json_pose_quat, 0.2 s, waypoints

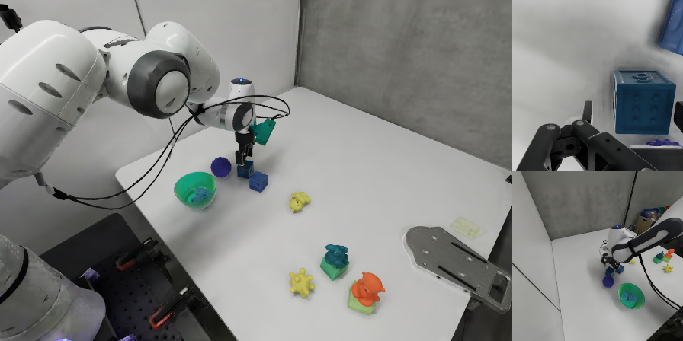R 682 208 59, 2 1 -100, -90 -44 -2, 79. Camera 169 -393 737, 50 54 -68, 72 -70 -2
{"arm": {"position": [0.682, 0.208, 0.059], "rotation": [0.009, -0.849, 0.528, -0.004], "gripper": 0.079}}

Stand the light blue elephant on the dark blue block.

{"arm": {"position": [0.648, 0.206, 0.124], "rotation": [-0.045, -0.771, 0.635, 0.009], "gripper": 0.076}}
